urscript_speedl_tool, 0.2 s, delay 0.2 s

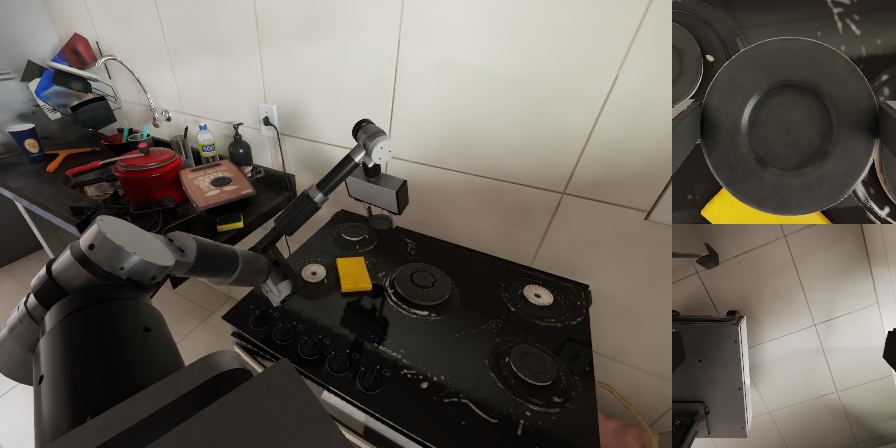R 569 519 -149, 2 100 3, 63 1 -77, 82. L 128 479 736, 23 92 31, 79 0 -61, 69. Base. Head 51 34. Camera 623, 0 56 83, 100 -1 0

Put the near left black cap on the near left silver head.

speedl(in_tool([0.000, 0.000, 0.000, 0.00, 0.00, 0.00]), a=5) # right
rq_move(0) # right
speedl(in_tool([0.071, 0.260, 0.076, -0.20, -0.03, 0.39]), a=5) # left
rq_move(83) # left
set_base([0.000, 0.000, 0.00])
set_head([0.00, 0.00])
